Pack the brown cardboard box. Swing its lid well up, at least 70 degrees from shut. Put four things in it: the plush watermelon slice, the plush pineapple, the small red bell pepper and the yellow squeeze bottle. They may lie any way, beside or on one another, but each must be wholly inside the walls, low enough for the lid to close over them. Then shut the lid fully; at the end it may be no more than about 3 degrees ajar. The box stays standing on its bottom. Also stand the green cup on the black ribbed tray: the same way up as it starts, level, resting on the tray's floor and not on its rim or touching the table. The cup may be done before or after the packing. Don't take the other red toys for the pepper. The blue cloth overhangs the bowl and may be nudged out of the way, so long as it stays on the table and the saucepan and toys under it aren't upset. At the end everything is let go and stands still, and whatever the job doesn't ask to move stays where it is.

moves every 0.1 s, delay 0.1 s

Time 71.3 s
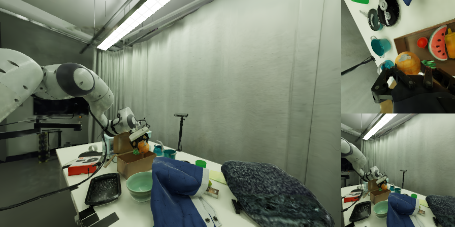C502 R448580480534587536423548457075e406482349

R502489498
R501493495
R500496495
R499498495
R498500496
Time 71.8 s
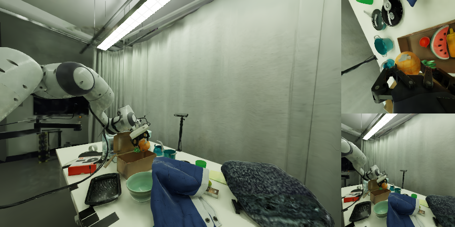C502 R449576481535586536424549457075e407481349

R498502497
R498502497
R499502497
R499502497
R499501498
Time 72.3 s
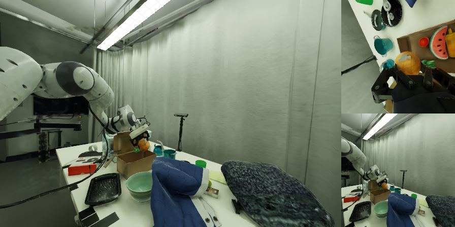C502 R449576480535587536424548457075e407481349

hold
hold
hold
hold
hold
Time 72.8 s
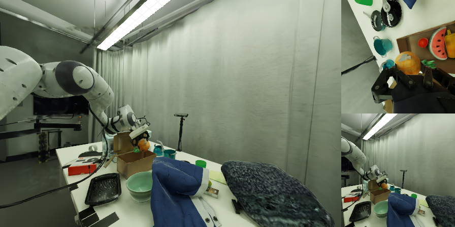C502 R449576480534587535424548457075e407481348

hold
R500511502
R500521502
R500537502
R501550504
R502555506
R504555508
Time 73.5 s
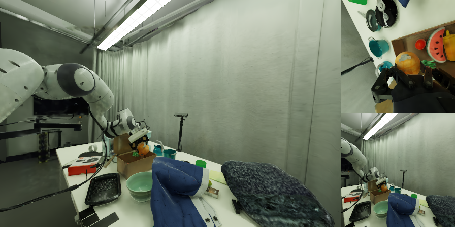C502 R448585478533588535423546456074e407483350

R506547509
R506540510502501498490
R506529512502501497490
R505522513502501497490
R505515513501501497490
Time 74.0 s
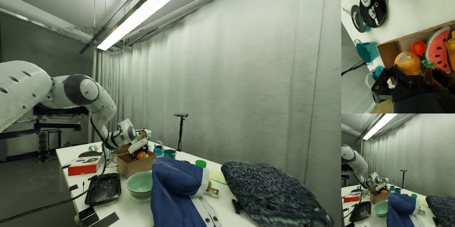C502 R448601477532588535422546457074e407490354

R505512512501500497490
R506510511
R506510510
R506509510501500497514
R506510510501500497513
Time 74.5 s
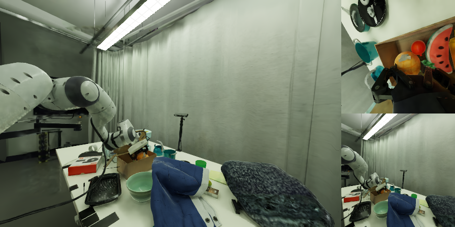C502 R448602478533588535422546457074e407491355

R505509509501500498513
R503506507501500499507
R501502505
R501498503
R500495502
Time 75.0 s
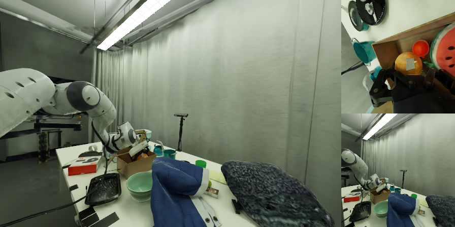C502 R449605480535587535423548457087e406495357

R500494501
R500496499
R499498498
R499499497
R499499497
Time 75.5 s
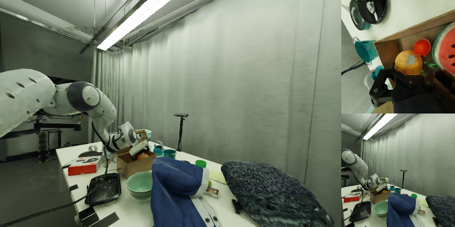C502 R449604481535587536424548458087e406495357

R499499497
R499499497
R499499497
R496488493
R492477490
R491455489
R490437487498500501500
R483424484494496507500
R474419480489491513500
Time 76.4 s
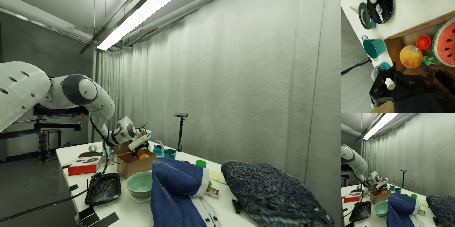C502 R448592482535586538423549459087e406488353

R461419478485485520500
R455420477483481524500
R451421480482479525500
R449423484482478526500
R446435489486481522500
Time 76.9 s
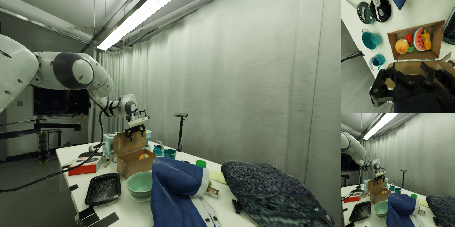C502 R436564475512596526422525443087e410475343

R444446493489484518500
R445468506494489512500
R446484517497492508500
R454505527498495505500
R462521532499497504500
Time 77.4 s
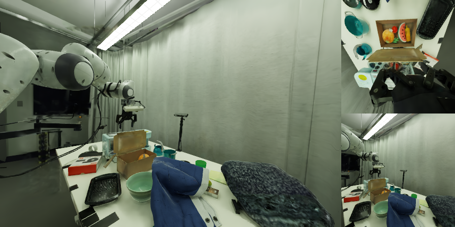C502 R415542471491599513430503429087e409475343

R477537527499499504500
R490547520499500503500
R499542514
R502533512
R502519509
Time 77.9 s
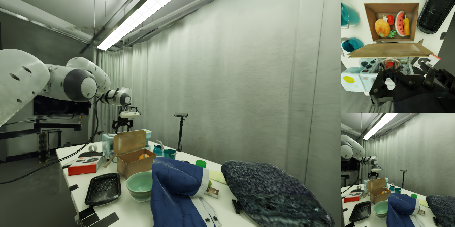C502 R406554477488599510431499428087e407482349

R502509507
R502503505
R502501505
R502501505
R502501504
R502502504
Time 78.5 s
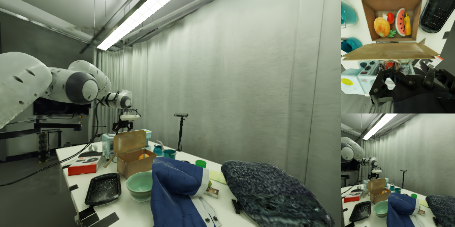C502 R406558478488599511431500428087e407484351

R502502503
R501502502
R500502502
hold
hold
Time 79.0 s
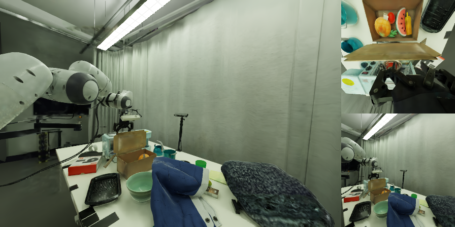C502 R407558479488599512430500428087e408484351

hold
R499499501
R499499501
hold
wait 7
R508496491
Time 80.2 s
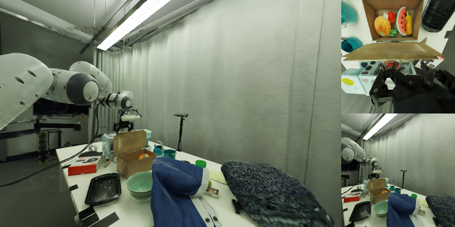C502 R407559479487598512431500428087e408484351

R517493483
R528492472
R535492460
R538497452
R537503446
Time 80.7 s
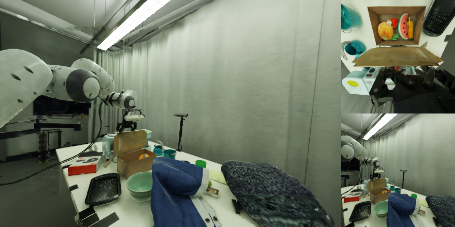C502 R414558477486598512431500428087e410483349

R534512444
R532520444
R529528446
R527533449
R523538453
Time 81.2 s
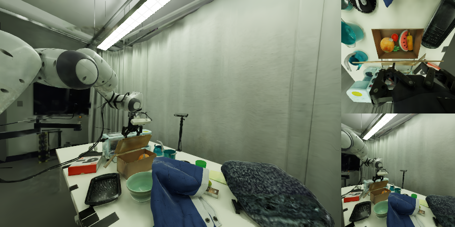C502 R430563463486598512431499428087e415473340

R521541457
R516543463
R513544467
R509538474
R505534480
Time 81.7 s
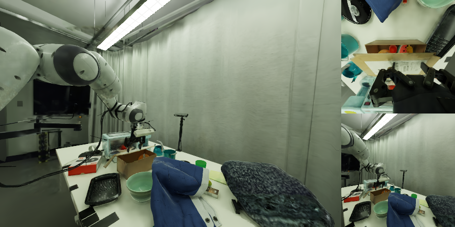C502 R437580453486598512431499428087e418472337

R503528485
R503524488
R503515490
R503508491
R503503491
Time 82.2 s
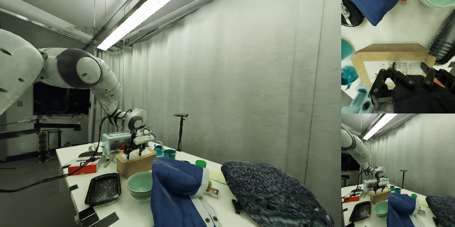C502 R437589451486598512431499428087e420474339

R502503491
R502503491
R502503491
R501502490
R501502491
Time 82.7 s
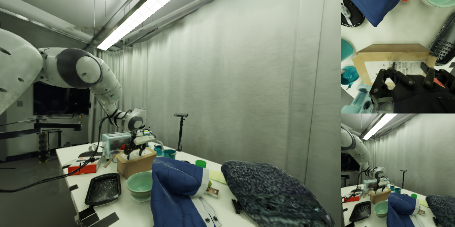C502 R438589451486598513431500428087e419474338

R500502492
R498502495
R498502497
R497502498
R497502499
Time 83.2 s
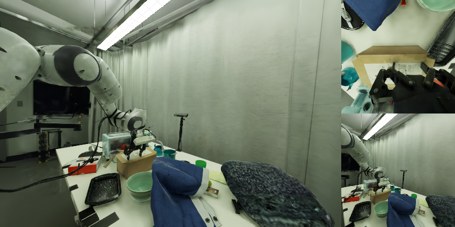C502 R439589449487598512430500428087e419472337

R497502499
R498502500
R498502500
R498501500
R498501500
R498501500
R498501500
R498501500
R500489500499503500500
R501477500499505501500
R511461500499518502500
R521446501500530504500
R535441502501545505500
R544442503502555507500
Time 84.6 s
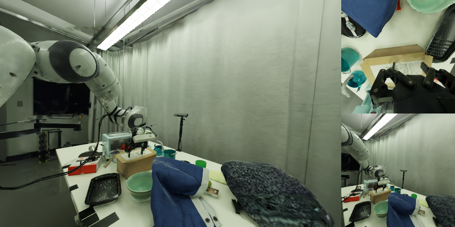C502 R442583449488598514419499441087e418470335

R549449503503562508500
R550454504503565509500
R550459506504566510500
R551461509506566510500
R553465510508566512500
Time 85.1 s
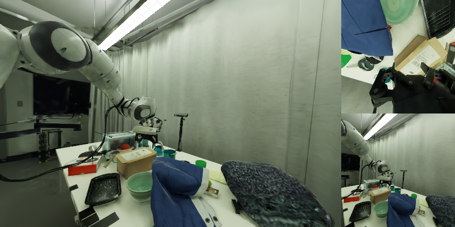C502 R461569447494597524401491513087e417466330

R555468510509566513500
R557472510510565515500
R558475510511564516500
R559479510512563517500
R560484511514563518500
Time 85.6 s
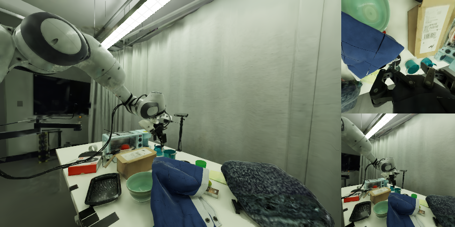C502 R482561446503594535445473579087e418465329

R562489512515563518500
R563494513516562519500
R563499514517561520500
R562502515518560521500
R562506515520559522500
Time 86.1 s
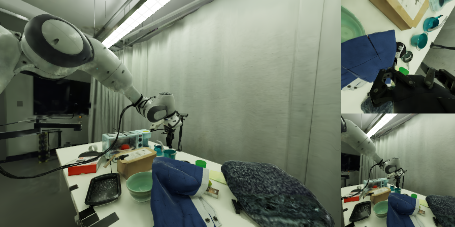C502 R502560443512589544516454588087e420467330

R561509516521559523500
R560514516523557524500
R560518517524556526500
R560523517526555527500
R561526517527554527500
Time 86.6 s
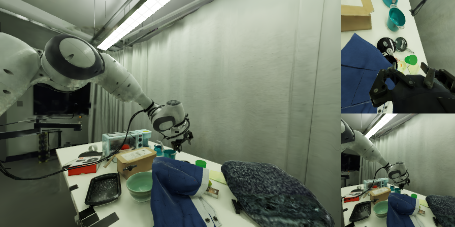C502 R525567441525582552584455530087e426476337

R561531520528553527500
R559535524529551526500
R552538533527543522500
R544541541525535519500
R533534543520524513500
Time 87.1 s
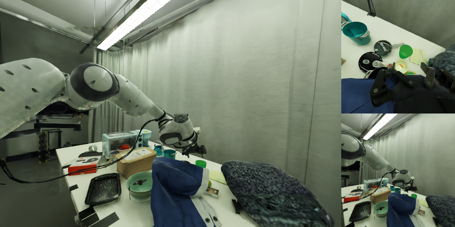C502 R543581440536575555591483462087e433490345

R526525542517516509500
R519511535513509506500
R514501529511505504500
R511494523509503503500
R508491520508502503500
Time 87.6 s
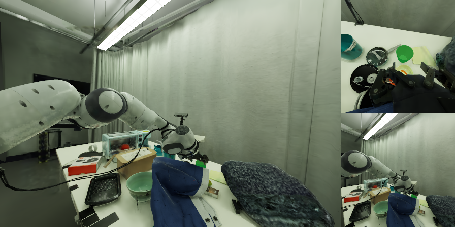C502 R549591447540573556584495446087e438504350

R506492518507502503500
R505494517507501503500
R505494516506501502500
R505492514505500501500
R503490512503499500500
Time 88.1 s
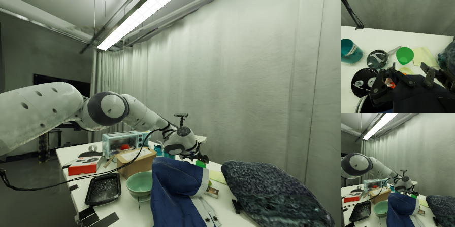C502 R550591449540571558583499444087e439507349

R501490509
R499493506
R497498502
R497501500
R498502498
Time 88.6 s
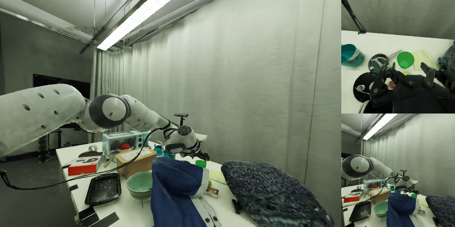C502 R551588452540569560583500445087e440508349

R498502498
R499501498
R499501497
R500501497
R500501497
R500501497
R500501497
R500501497
R499500498
R499500498
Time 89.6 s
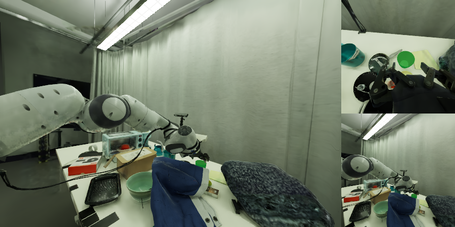C502 R551589452539569560584501445087e440508349

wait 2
R498499500
R498499500
R502505506
R506511511
R511518516
R516522521
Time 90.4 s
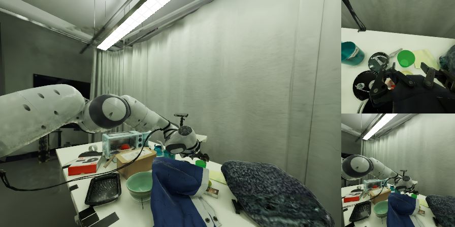C502 R551590452538571560584500446087e440510350

R517523524
R517522525
R516518524
R515514523503501499500
R512508518503501499500
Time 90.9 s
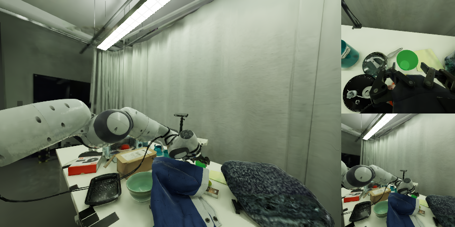C502 R554598456538572558584499446087e443522351

R510504514504501500500
R507501511504500500500
R506499509504500500500
R505499507503501500500
R505499506
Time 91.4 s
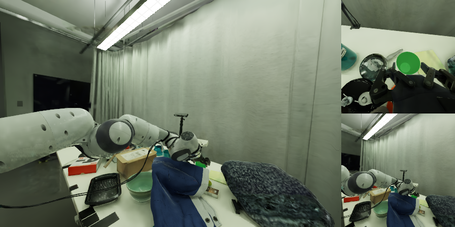C502 R556600459539572558584499445087e444530350

R504498506503500500460
R502494508503500499460
R501490509503499499460
R499489508502499499460
R499492505501499499460
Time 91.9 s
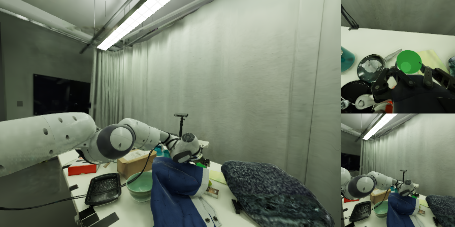C502 R557601459539571559583500445073e446533349

R499496502500500500460
R499499500500500500460
R500501499
R500501498
R500501498
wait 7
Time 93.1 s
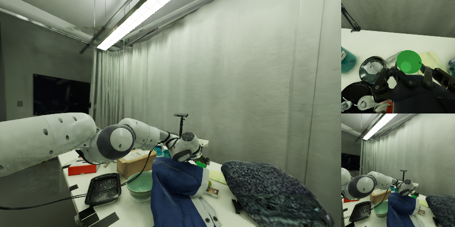C502 R557599460539570560583500445073e446534349

hold
hold
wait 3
R498493498
R496487496
R495484496
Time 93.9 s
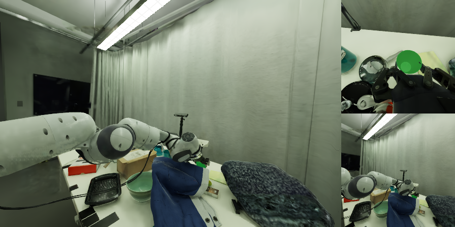C502 R557600460539570559584500445073e446533349

R494483495
R494488496
R496493497
R497498497
R499499497
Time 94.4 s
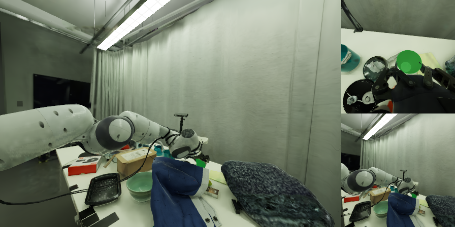C502 R556595459538571559584500446073e444526350

R500499498
R500498498
R500498499
R500498500
hold
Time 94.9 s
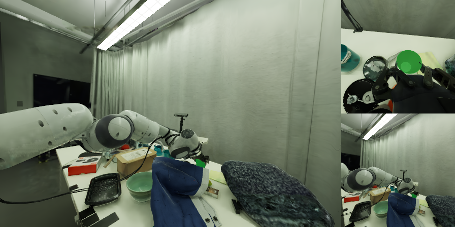C502 R555595459539570559584500445073e444525350

hold
hold
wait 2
R501488500
R501476500
R495457496500498500490
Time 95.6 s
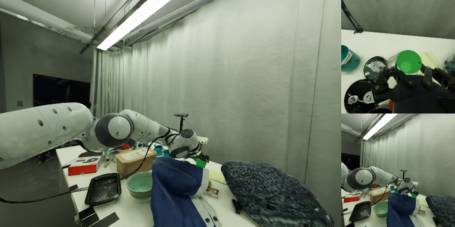C502 R555594459539570560583500445073e444524350

R487442492499496501490
R473434484499493502490
R460431476499490503490
R440440468498486504490
R423451463498482505490
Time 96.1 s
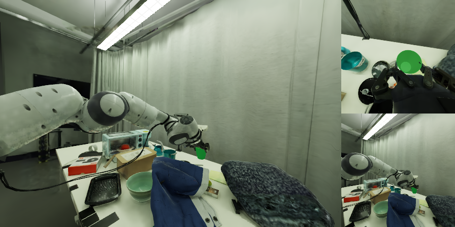C502 R553571456540567562586497449073e439504348

R407467460498479506490
R397479457498477506490
R393487454498476505490
R393489453498476504490
R396490453499476503490
